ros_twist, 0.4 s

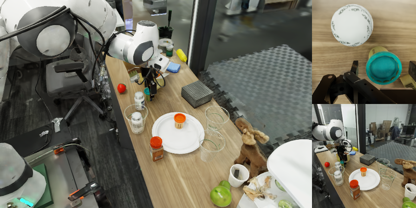R 597 200 46, 0 0 -100, 15 99 0, 75. Camera 251 -506 742, 34 62 -70, 88 -48 0

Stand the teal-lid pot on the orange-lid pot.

twist: {linear: {x: 0.000, y: 0.001, z: -0.001}, angular: {x: 0.00, y: 0.00, z: 0.00}}
gripper: {position: 0.035}
